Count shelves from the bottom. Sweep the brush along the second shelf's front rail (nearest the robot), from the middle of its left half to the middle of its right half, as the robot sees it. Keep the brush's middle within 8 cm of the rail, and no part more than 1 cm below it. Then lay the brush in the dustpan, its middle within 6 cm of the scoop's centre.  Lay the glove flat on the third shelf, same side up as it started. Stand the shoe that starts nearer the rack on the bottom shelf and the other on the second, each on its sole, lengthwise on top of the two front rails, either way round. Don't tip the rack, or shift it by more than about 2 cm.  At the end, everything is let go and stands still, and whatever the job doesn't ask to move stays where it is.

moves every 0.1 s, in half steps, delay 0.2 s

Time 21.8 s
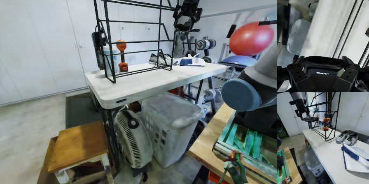C525 R564485435481597517420475554078

R485350473504446502490
R472362497504448502490
R461372520502448502490
R442418558502460502490
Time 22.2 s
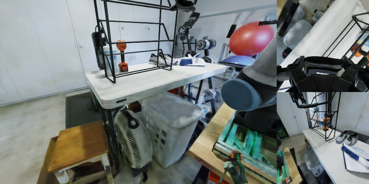C525 R561458430475596512407473523077

R435452581502470500490
R430492599502482500490
R434500599502486500490
R442510590500490502490
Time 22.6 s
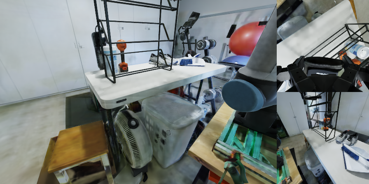C525 R551444441472596506404472500077

R447512580500492502490
R464518551
R477522529
R492516508
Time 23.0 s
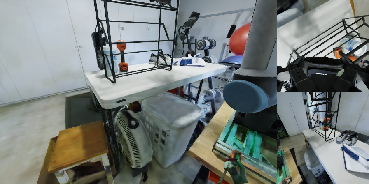C525 R541446457471596505404471494077

R496506502
hold
hold
hold
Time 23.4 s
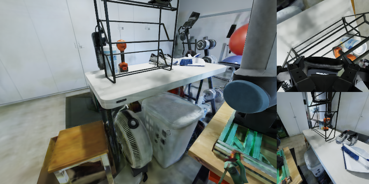C525 R540448459471596505404471494077

R500498498500500500514
R500498500500500500507
R505494468500500500507
R509492438
R521490417
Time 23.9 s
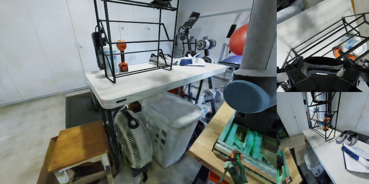C525 R539448459471596505404471494083

R531488419
R524492449
R511496478
hold
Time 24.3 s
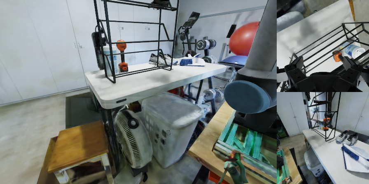C525 R543446445471596505404471493084

hold
R534520499496514500500
R564538495492526500500
R604560492486544501489
R618568491484550501489
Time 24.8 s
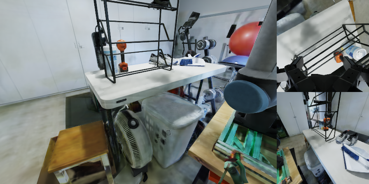C525 R545447444471596505404471495084

R630576497482558501478
R626576503482560503488
R619580527482564507489
R614580543482566509500
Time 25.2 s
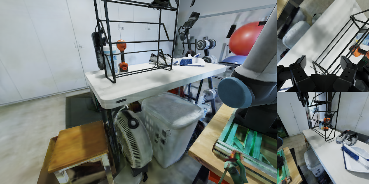C525 R568461442472596504409472531067

R601580572482566511500
R590576586482566511500
R572574607484566513500
R563572616487566515500
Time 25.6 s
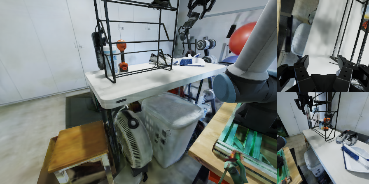C525 R588475451469595505431474568061

R541572626489562516500
R527572631489562516500
R503570634491558516500
R489568633493556516500
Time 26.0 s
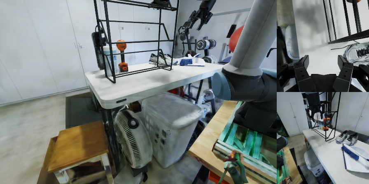C525 R598488473463592511467476591061

R463562632497548516500
R449558628497546514500
R437554627499542514500
R435554627501542514500
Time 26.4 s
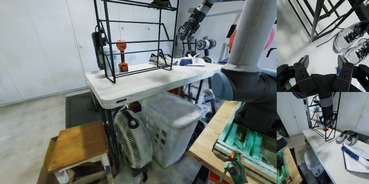C525 R595500497460589521502477597061

R435552627503540514500
R435550627500542512500
R435550627500542512500
R433550627501542514500
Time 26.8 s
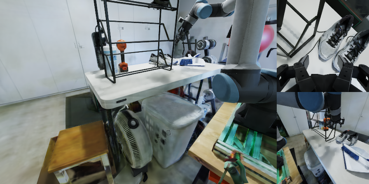C525 R583509520459585532529478593061

R435552627501540514500
R435550627501540514500
R446544608500534510500
R456536588500528508500
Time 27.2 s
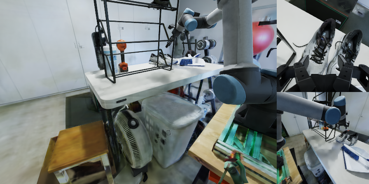C525 R572517540462582542551481584061

R476520547500516504500
R489508520500506502500
hold
hold
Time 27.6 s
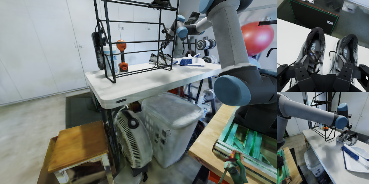C525 R564524557466580549567485573061

hold
hold
R489526522506494508466
R478550541511486516466
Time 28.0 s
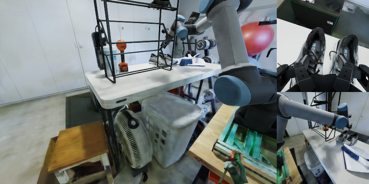C525 R564524557465580549567485573061

R468570553513482519468
R466570553511484516483
R466564547506490510500
R468558543502496504500
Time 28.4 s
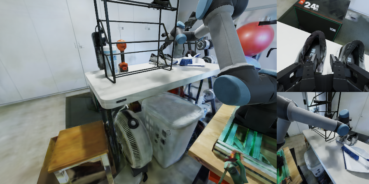C525 R559533564455574550562486577028

R473544531
R477536525
R486518511
R492508504
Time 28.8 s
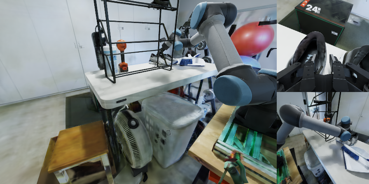C525 R554542571451572550560486579027

hold
hold
R498500500500500500472
R500500500500500500472
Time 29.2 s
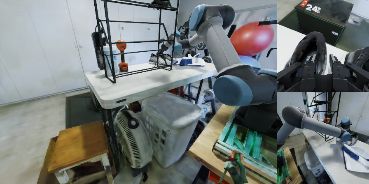C525 R553544572451572550560486579027

R500500500500500500474
R500502500500500500486
R500502500500500500488
R500502500500500500488
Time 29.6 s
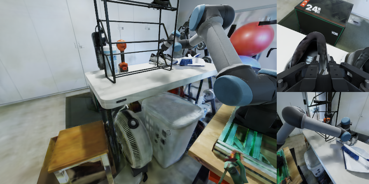C525 R553544572451571550560486579012

R500502500500500500488
hold
R500468496
R498432490
R524412459500502498490
R549412430500506496490
R578426403500508494490
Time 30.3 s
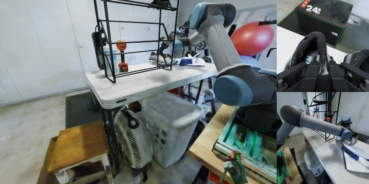C525 R553540571451572550560486579012

R586432398500510492490
R592440392500510492490
R590442392500512492490
R587450386500516496490
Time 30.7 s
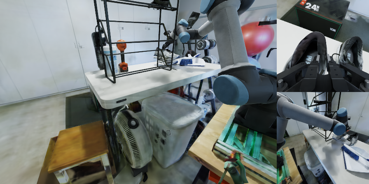C525 R565526554457574551564485576011

R583454383500522496490
R579462375500528498490
R573468373502534498490
R569476369502540500490
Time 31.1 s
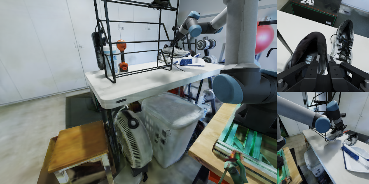C525 R580519532465576554571484569011

R563482367504544502490
R559490364504548504490
R554492362504552504490
R552496360504554504490
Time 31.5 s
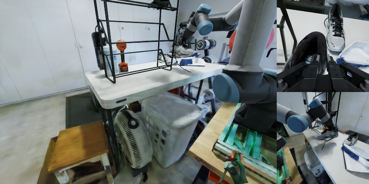C525 R592516508479576562586484549011

R550496360504554504490
R534500360504558506490
R516502361506564510490
R467510377509570516490
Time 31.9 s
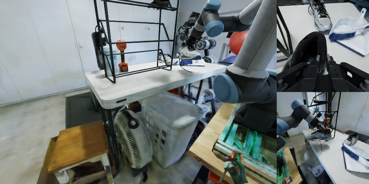C525 R602516483500574567598485517011

R430514399511574520490
R389518426511572522490
R376522441511570522490
R364528463511556520490
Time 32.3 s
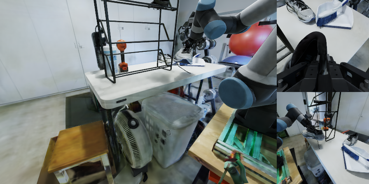C525 R595519462523573565596495472011

R363534476509544518490
R386534491506528512490
R404530496504518510490
R450514502502508504490
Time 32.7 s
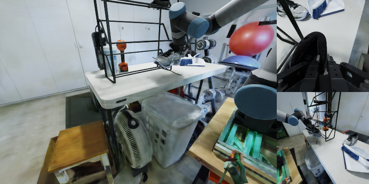C525 R574524455535572559582507443011

R478502501
R502494502
R502494502
R500494502
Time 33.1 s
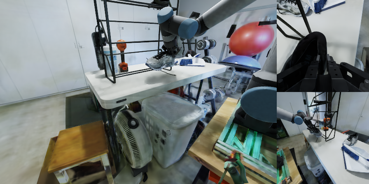C525 R562528455537573557577510437011

R500496500
hold
hold
hold
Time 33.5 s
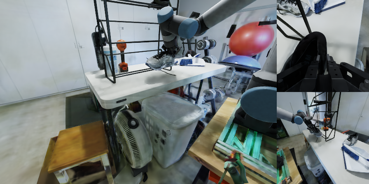C525 R562528455537573558577511437011

hold
R487504523
R472508543502500500490
R459514564
R457516566504500500490
R462516558
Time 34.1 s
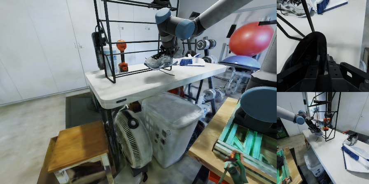C525 R559528460537572558577511437011

R472516545
R479516531500500498490
R483516527498500496490
R491510514
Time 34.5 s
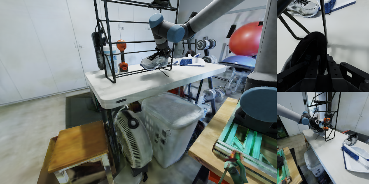C525 R552531469537572559577512437011

R496506506
hold
hold
hold
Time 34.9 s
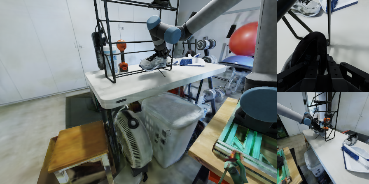C525 R551532472538571559577510437011

hold
R500502500500500500540
R500502500500500500540
R500502500500500500540
R500502500500500500540
